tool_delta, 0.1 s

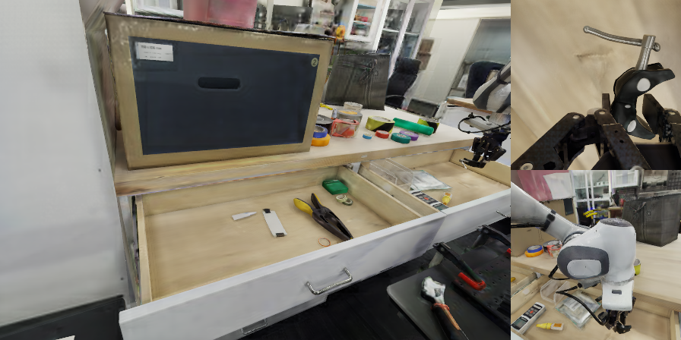R 971 365 925, 0 100 2, 7 -2 100, 33. Camera 311, 5 47 88, 100 -10 0

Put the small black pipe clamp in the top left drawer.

R503491495502499501467
